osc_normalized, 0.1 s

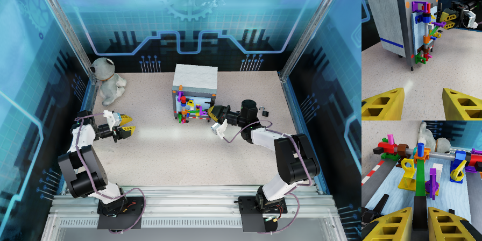R 383 -93 165, 48 84 -23, 2 26 97, 13. L 306 259 190, 42 -88 -21, -90 -43 0, 39. Camera -151 34 984, 51 1 -86, 0 -100 -1

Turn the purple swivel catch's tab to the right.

[0.001, -0.006, -0.020, 0.049, -0.013, 0.002, 1.00, 0.000, 0.000, 0.000, 0.000, 0.000, 0.000, 0.14]
